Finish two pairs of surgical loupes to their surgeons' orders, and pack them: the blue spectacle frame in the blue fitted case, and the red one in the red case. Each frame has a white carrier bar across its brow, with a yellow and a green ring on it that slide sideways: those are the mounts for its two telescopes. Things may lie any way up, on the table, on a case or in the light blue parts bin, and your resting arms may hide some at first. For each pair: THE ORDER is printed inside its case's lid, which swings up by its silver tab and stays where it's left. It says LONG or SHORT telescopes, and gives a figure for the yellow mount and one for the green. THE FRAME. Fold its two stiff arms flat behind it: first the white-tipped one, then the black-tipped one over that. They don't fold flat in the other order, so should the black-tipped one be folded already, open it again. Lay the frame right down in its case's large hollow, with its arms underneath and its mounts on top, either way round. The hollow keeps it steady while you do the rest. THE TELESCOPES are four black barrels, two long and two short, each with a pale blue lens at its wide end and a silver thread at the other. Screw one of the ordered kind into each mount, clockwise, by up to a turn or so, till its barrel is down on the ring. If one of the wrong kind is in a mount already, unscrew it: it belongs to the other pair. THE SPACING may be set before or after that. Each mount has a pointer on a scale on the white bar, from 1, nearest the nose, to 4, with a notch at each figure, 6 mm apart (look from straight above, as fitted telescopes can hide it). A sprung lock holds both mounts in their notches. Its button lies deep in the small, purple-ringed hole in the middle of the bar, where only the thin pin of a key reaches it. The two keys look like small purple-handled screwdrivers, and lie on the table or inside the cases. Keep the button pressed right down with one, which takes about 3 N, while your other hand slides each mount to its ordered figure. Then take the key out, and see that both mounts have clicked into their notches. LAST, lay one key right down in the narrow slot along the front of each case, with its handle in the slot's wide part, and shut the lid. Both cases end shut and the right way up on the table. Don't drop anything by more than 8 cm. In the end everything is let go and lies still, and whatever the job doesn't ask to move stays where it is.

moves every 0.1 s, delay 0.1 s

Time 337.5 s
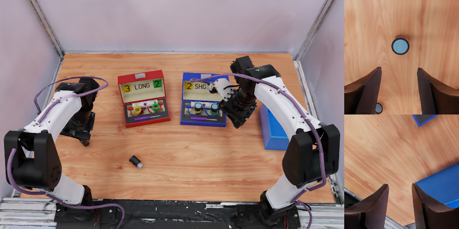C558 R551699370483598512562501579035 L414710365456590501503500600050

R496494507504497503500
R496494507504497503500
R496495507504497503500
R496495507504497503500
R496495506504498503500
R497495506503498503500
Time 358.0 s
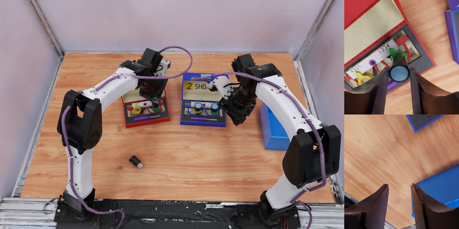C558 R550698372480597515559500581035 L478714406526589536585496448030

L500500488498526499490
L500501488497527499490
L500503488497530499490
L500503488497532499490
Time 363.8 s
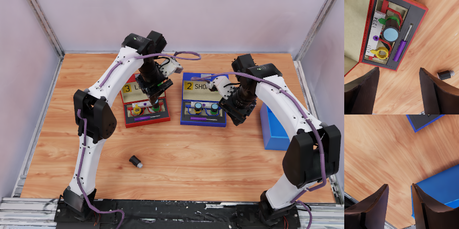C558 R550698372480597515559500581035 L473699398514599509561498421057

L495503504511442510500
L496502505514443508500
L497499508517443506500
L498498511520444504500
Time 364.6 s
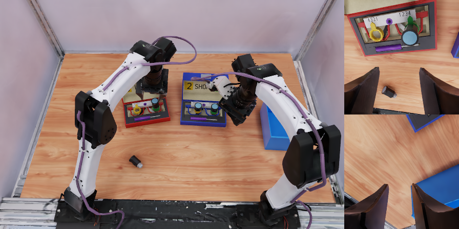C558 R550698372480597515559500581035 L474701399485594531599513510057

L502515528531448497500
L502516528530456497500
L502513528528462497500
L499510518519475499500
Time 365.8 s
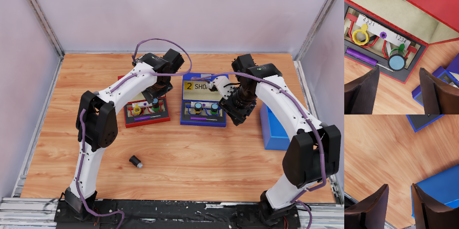C558 R550698372480597515559500581035 L476707405469584544579497561057

L495502502502499505500
L497501502502499503500
L498502501
L499503501
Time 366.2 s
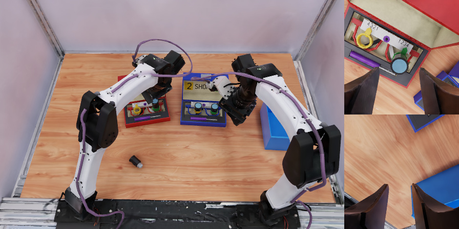C558 R550698372480597515559500581035 L475707405465582546578498562057

L500502500
hold
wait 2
L497503497498494501500
L494506494497488503500
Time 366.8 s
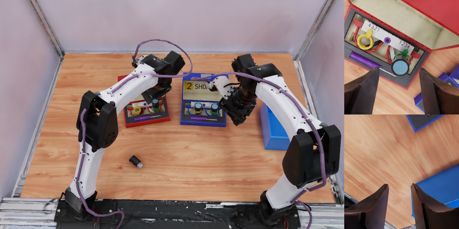C558 R550698372480597515559500581035 L475707405465582546578498563057

L495512493496485503500
L497519493495484502500
L500520496497489500500
L502516500500493499500
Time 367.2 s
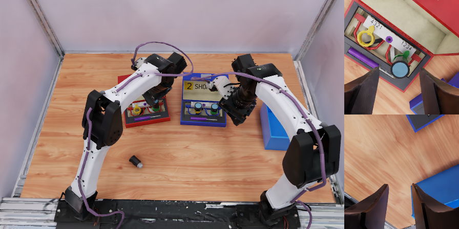C558 R550698372480597515559500581035 L474711405459582540569499573057

L505510504502496498500
L505510504502498498500
L506512505502499498500
L504512503
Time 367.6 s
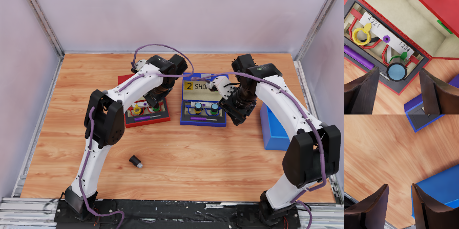C558 R550698372480597515559500581035 L475713406460582541566496575057

L501509500499500500500
L498507496497500502500
L496507493495500503500
L496507493495500503500
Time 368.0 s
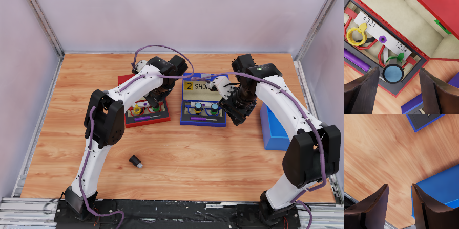C558 R550698372480597515559500581035 L476714407460582541566495575057

L496507493496500503500
L497506494496500502500
L497506494496500502500
L497507494496500502500
L497506494496500502500
L498506495496500502500
L498506496497500502500
L499504498
hold
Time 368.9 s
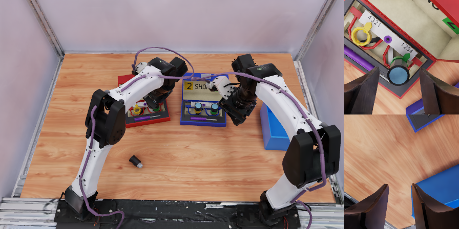C558 R550698372480597515559500581035 L475716405458582538566499575057

L502497501
L502497501
L502496501
L502497502
L502497502
L502497502
L501497501
hold
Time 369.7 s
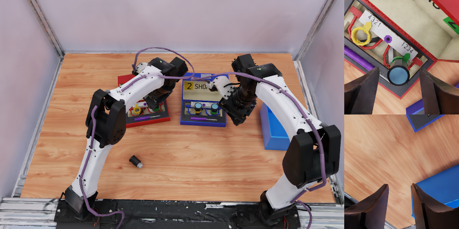C558 R550698372480597515559500581035 L475715405458582539566499575057

hold
hold
L501499500500500499460
L501500500500500499460
L501500500500500499467
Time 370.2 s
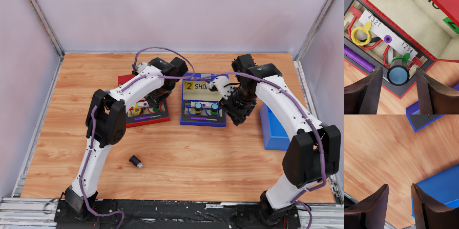C558 R550698372480597515559500581035 L475715405458582539566499575030

L500501500500500499484
L500501500500501500484
L500501499500501500484
L500505499
L500507499
L501510501501500499490
L503511504502500498490
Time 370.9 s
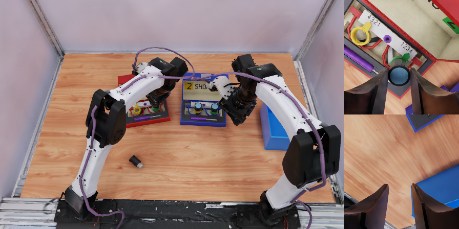C558 R550698372480597515559500581035 L475715405458582539566498575030

L501511501500500499490
L499512499499500500490
L499512499
L499512499
L503512501500504499490
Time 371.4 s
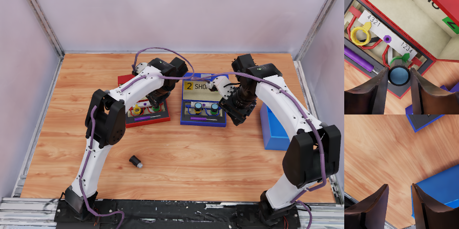C558 R550698372480597515559500581035 L475715405458582539566498575030

L506513504501507499490
L507513504500514498490
L507513504499521498490
L507513504500526498490
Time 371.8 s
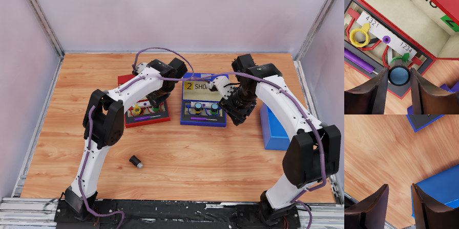C558 R550698372480597515559500581035 L475716405462581543572497570030

L508512505499529498490
L508512505499531499490
L508512505499532499490
L509511504499533499490
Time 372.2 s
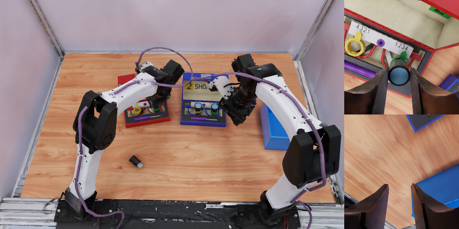C558 R550698372480597515559500581035 L476716406472580553587497549030

L509511504499533498490
L508511504499534499490
L508511504500534499490
L508510504500534499490
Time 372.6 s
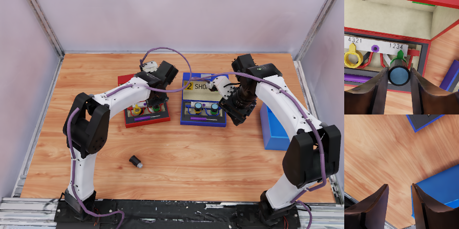C558 R550698372480597515559500581035 L476716406490580559598498520030

L508510503500534499490
L508510503500534499490
L508510503501534499490
L508509503501534499490
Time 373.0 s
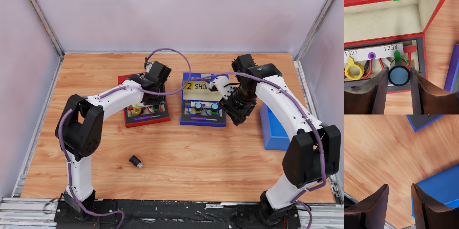C558 R550698372480597515559500581035 L477716406506581559600499492030

L507509502502534499490
L507509502502534499490
L507509502502534499490
L505511498500534500490
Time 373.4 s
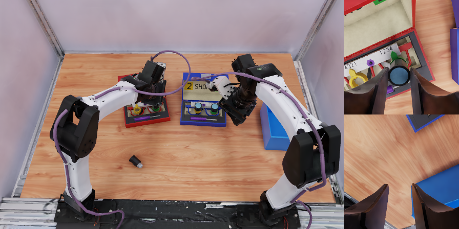C558 R550698372480597515559500581035 L478716406519581555595499468030

L503513494499535501490
L501515490498535501490
L499517487496534501490
L498517487496526501490
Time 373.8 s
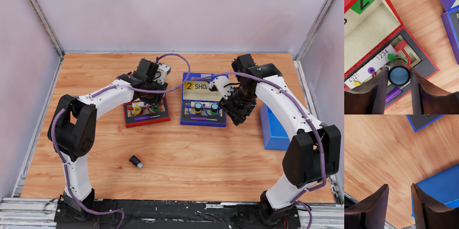C558 R550698372480597515559500581035 L478716405535581547581500441030

L498517488496526501490
L499517488496528501490
L499518488496531501490
L499518489495532501490
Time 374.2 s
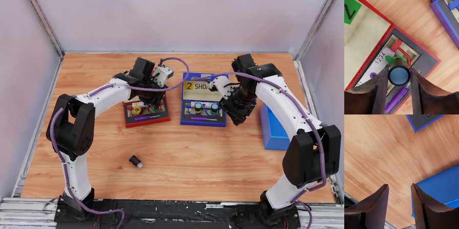C558 R550698372480597515559500581035 L478716405543581540568501426030

L499519489495533501490
L499519488495533501490
L499519488496533500490
L499519488496533500490
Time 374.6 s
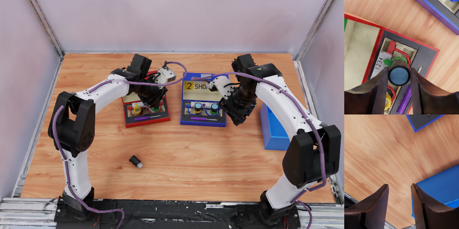C558 R550698372480597515559500581035 L479716404551581527546501411030

L498518488495531500490
L498518489495529500490
L498518488495528500490
L498518489496527499490
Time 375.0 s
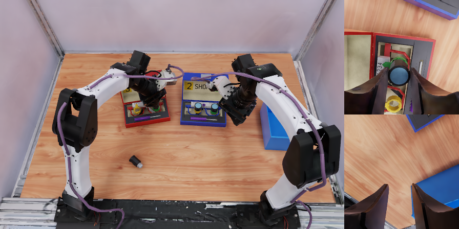C558 R550698372480597515559500581035 L479716404556582513522501402030

L498518489496527499490
L498518489496527499490
L498517489495527499490
L498517489495526499490
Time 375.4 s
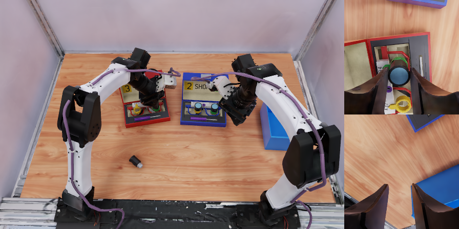C558 R550698372480597515559500581035 L479717403557582501499501400030

L498517489496526498490
L497517490496526498490
L496517490496525499490
L494518491496523500490
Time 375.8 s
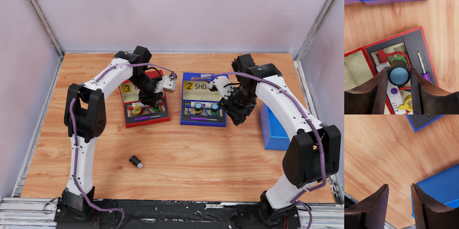C558 R550698372480597515559500581035 L479717403555583488478501403030

L495518495497517499490
L496518498499511498490
L497519501499507498490
L498519502499504498490
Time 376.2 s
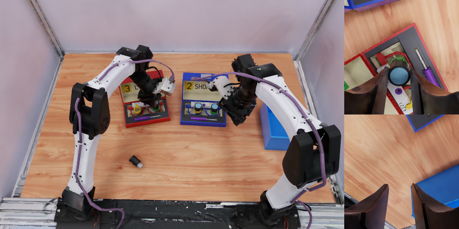C558 R550698372480597515559500581035 L479717402553583483465502406030

L498518502498503498490
L498519502498502499490
L498518502498502499490
L498518502498502499490
L498518502498502499490
L500500500500500500490
hold
hold
L498501501
L498501502
L498501502
L498501501
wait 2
L500501500500500500527
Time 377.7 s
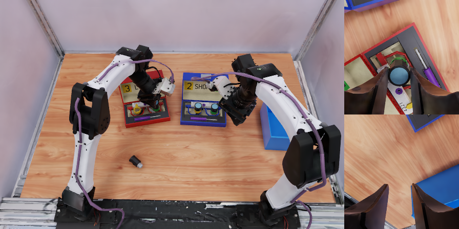C558 R550698372480597515559500581035 L479717402553583482465502406030

L500501500500500500527
L500501500500500500525
hold
L502500499
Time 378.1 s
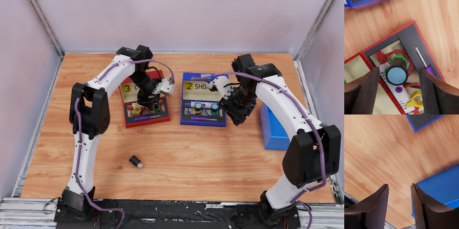C558 R550698372480597515559500580035 L478717403552584483465502406056

L502500499
L502500499
L502500499
L502500499
L501491495497500499500
L499483491495500500500
L499474491496500500500
L500470492496500500500
L498472492496494504500
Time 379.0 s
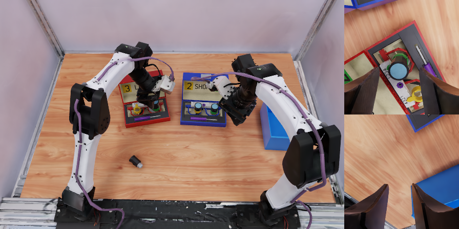C558 R550698372480597515559500580035 L478710403552584484465504406056

L497472492496487509500
L499476502498473511500
L501475512503461513500
L502478513505452512500
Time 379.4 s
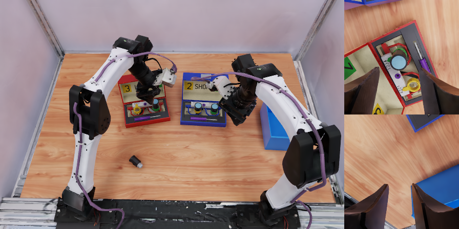C558 R550698372480597515559500580035 L478707403547587488481497402056

L500477514508446510500
L497479512509443506500
L496482515510441502500
L496486517511440497500
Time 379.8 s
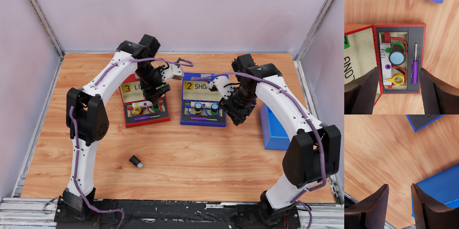C558 R550698372480597515559500580035 L478704403537592512527501404056

L497486518513440493500
L499490518515441489500
L501492520517442485500
L503500521518448484500
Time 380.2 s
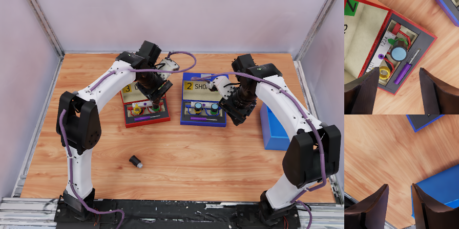C558 R550698372480597515559500580035 L476706403527590533572504430056

L504506522518454483500
L507507522515468486500
L509505520513480488500
L510501521512489491500
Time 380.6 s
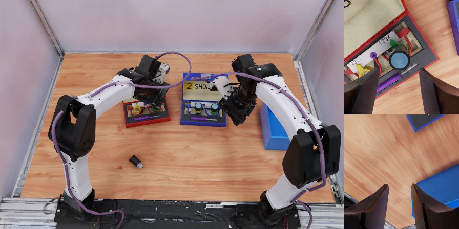C558 R550698372480597515559500580035 L476715403522585547591499459056

L508503518511493494500
L503502511508495498500
L500501506505496500500
L499498505504497501500
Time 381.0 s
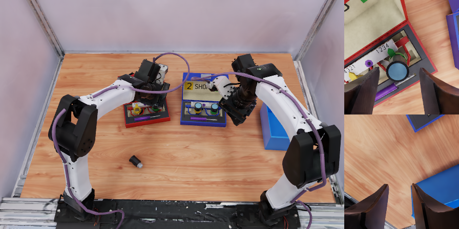C558 R550698372480597515559500580035 L477717404524583550592497461056

L499496506504497501500
L499496506504497501500
L499496506504497501500
L500496505504497501500
L499496506504497501500
L500496505504498501500
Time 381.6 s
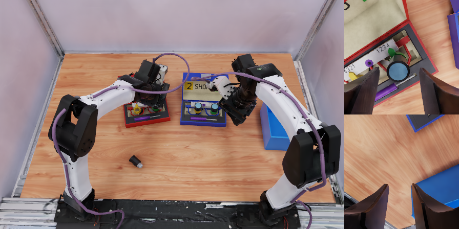C558 R550698372480597515559500580035 L477717405522583551593498462056

L500497505503498500500
L501497503
L501498502
hold
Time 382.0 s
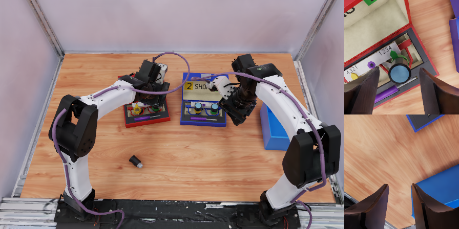C558 R550698372480597515559500580035 L477717406521582553593499464056

hold
hold
hold
L500500499500501500460
L500501499500501500460
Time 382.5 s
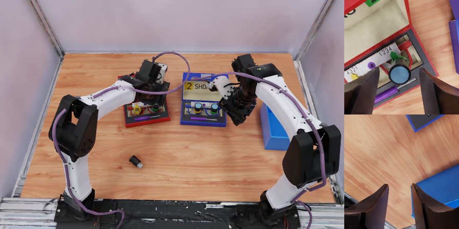C558 R550698372480597515559500580035 L477717406521582553593499464047

L500501499500501500466
L500501499500501500484
L500501499500501500484
L500501499500501500483
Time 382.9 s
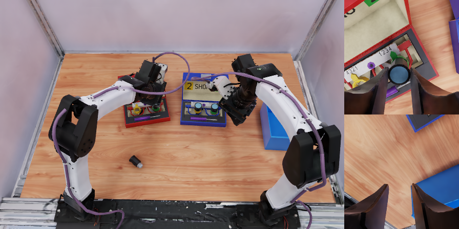C558 R550698372480597515559500580035 L477717406522582554593499464030

L500503499
L500504499
L501504502501500500490
L502505504502500499490
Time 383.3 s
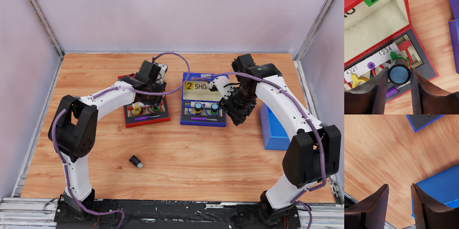C558 R550698372480597515559500580035 L477717406522581554593499464030

L501506502500500500490
L500508499
L499508499
L499509499
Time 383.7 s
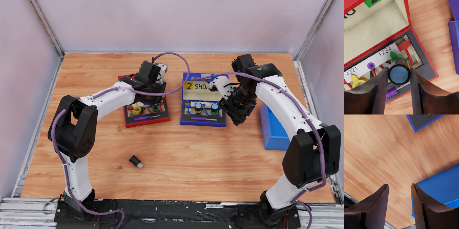C558 R550698372480597515559500580035 L477717406522581555593499464030

L498511495494504503490
L497513490489506504490
L500510495492512503490
L503508502496517502490
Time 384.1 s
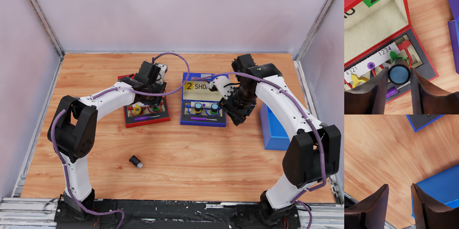C558 R550698372480597515559500580035 L477717405523581553592499462030

L502509499496522502490
L502512497496524501490
L501514494494525502490
L499516490493525502490
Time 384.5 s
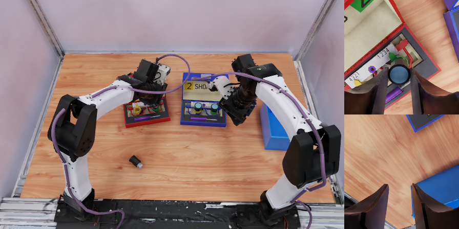C558 R550698372480597515559500580035 L478717405531582549584500446030

L499517490493525503490
L499517489493526503490
L499518490493526503490
L498518490492526503490
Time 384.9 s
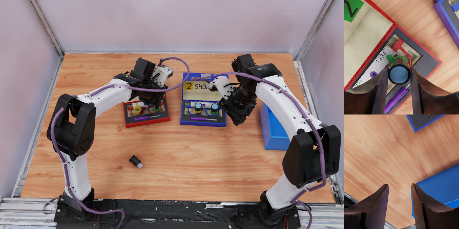C558 R550698372480597515559500580035 L478717405540582542571501430030

L499518489492526502490
L498519489492526502490
L498519489493527502490
L500500500500500500490
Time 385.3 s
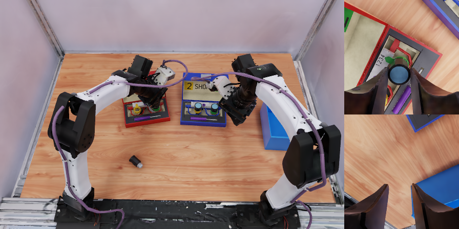C558 R550698372480597515559500580035 L478717405548582532556500417030

L500500500500500500490
L499501500500497500490
L498501500
L498501500
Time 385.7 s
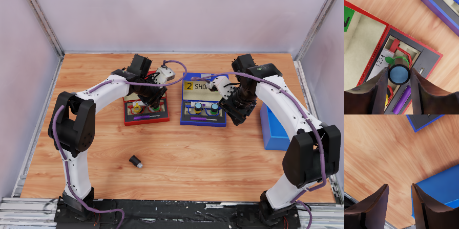C558 R550698372480597515559500580035 L478717406547581533556501417030

L498501500499499500527
L498501500499499500527
L498501500499499500525
hold
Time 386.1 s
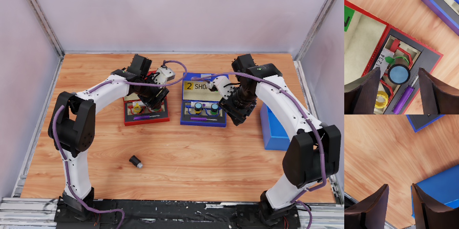C558 R550698372480597515559500580035 L478717406547582533557501418056

hold
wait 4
L498494496498500501500
L497487492496500502500
L497479492496500502500
